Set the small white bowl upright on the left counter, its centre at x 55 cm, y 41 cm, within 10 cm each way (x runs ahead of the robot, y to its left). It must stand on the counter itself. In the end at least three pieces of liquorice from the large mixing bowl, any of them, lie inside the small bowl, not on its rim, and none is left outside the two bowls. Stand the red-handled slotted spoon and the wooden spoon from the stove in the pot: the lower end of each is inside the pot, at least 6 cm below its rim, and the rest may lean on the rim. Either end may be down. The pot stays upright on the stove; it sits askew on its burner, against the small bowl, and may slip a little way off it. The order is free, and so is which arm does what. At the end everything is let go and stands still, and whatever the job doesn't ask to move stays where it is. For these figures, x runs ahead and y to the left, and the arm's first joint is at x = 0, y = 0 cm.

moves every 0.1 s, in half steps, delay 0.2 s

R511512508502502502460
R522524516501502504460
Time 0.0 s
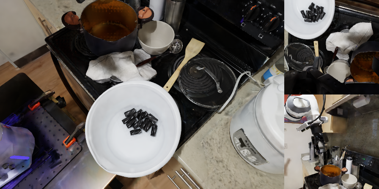C564 R460564333524597498422521559083e360507249

R543548534505506507460
R561568549506510511462
R582590565509514516471
R595604575511516518479
R606612583511518520489
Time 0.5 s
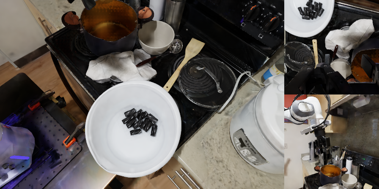C564 R466572338521598500423517561044e367504255

R613612586511518520500
R617610589511518520500
R618610591511518518500
R618608591511516518500
R618608591511514518500
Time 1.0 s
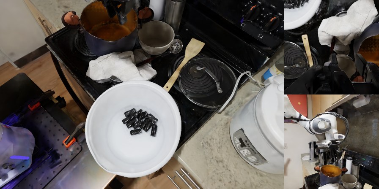C564 R483594352510599506429503570033e387498273

R610596584509512516500
R603586576510510512500
R583564561509506510500
R565544548507504507500
R544520530506502503500
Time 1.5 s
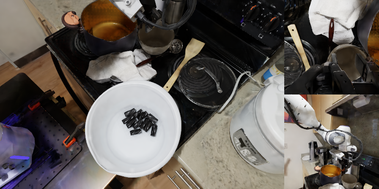C564 R500613366501599511435492576033e407501292

R529504519
R518496511
R513492506
R511492506
R510494504
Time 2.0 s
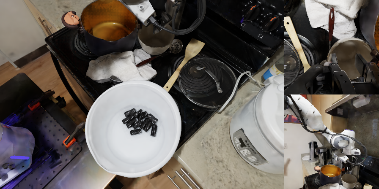C564 R504616369500599512436491577033e413504298

R510496504
R506500501
R504502501
hold
hold
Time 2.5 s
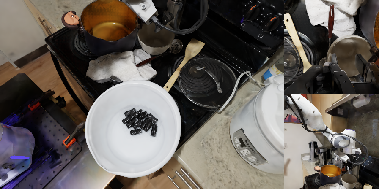C564 R505615369501599514436490576033e413504298

hold
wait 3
R496514497
R495530493503500496500
R492564486505502493500
R488594478506502489500
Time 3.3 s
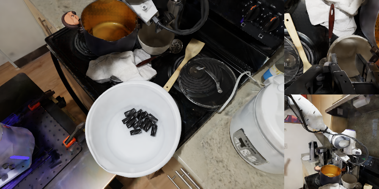C564 R506616369500599514436490576033e414504299

R482622473509502485500
R479640470509502485500
R479640480506502487500
R484634489504500490500
R488614500503500494500
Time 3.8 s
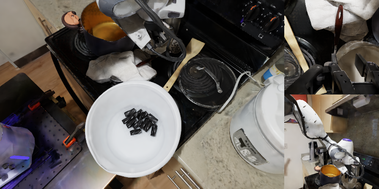C564 R504637366508598519437491577033e418507302

R493596505
R497572506
R501552506
R503528509
R503510509
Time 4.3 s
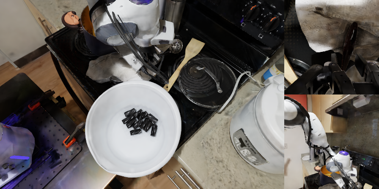C564 R503656365510598519437491577033e425513309

R499502508
R497500508
R497500506
R497500506
R497500504
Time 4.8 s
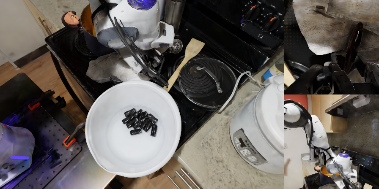C564 R503658366510598519437491577033e427515310

hold
hold
hold
hold
R496500497
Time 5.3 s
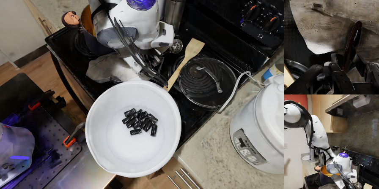C564 R503658366510597520436491577033e427515310

R496498497
R496498497
hold
hold
hold
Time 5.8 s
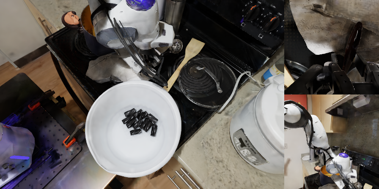C564 R503658366511597520436491577033e427515310

hold
R498498502500500500468
R495498503500500500468
R495498503500500500471
R495498503500500500480
R498498502498500500484
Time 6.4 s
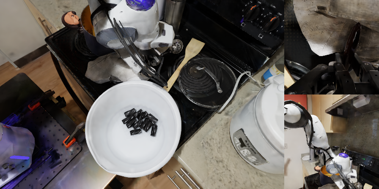C564 R503658366510597520436491577017e427515310

R498498502498500500484
R498496502498500500484
hold
hold
R501498496
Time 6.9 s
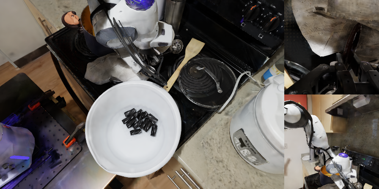C564 R503658367510597520436491576017e427515310

R501498496
R501498496
hold
hold
hold
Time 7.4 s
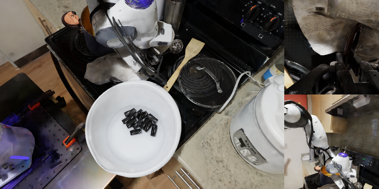C564 R503658367511598519436492577016e427515310

hold
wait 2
R505488497
R510474491
R524452478
R534436467
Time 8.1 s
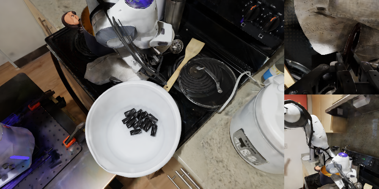C564 R503657366511598519436492577016e426514309

R535408463
R530388465
R520386475
R511390484
R503416492
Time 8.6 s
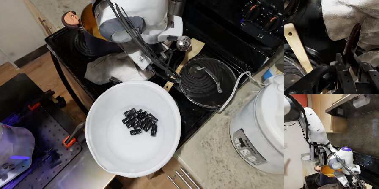C564 R509641359511598519436493577016e421509303

R499440496
R498468500
R498488500
hold
R500504500
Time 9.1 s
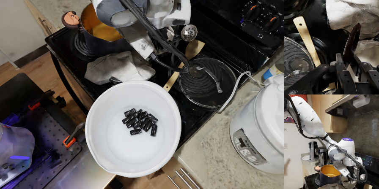C564 R509629358511597519436492577016e415504297

hold
R504502503
R504502503
R504502503
R504500503
R504500503
R506500503
R506500503
R506500503
R504502503
R504504501
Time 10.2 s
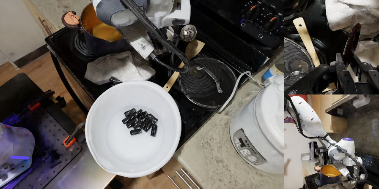C564 R509629358511598519436492577016e415504297

R502504500
R502504500
hold
hold
hold
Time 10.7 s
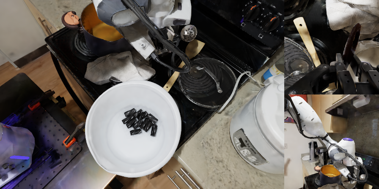C564 R510629358511598519436492577016e415504297

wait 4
R490486500500496500490
R478472500498490502490
R455442500495482503490
R435416501493474505490
R406392506489466504490
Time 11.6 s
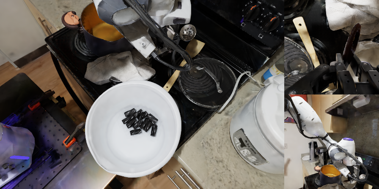C564 R508628359509598518434493575016e413503295

R381380510487458506490
R355394520485456506490
R337414527485456506490
R328444532483456503490
R324466535481458503490
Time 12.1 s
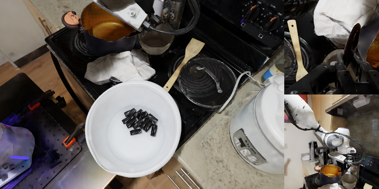C564 R490609363501600510418496557016e402499289

R337500539477460504490
R351526544470462507490
R405566545466470508490
R454598545464478510490
R497616544464486510490
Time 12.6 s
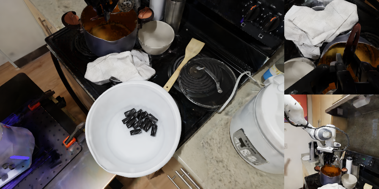C564 R460608371498600493406500533016e396499289

R520624548465492512490
R523618546470496511490
R517608543476498508490
R508584536483500505490
R502562527489500502490
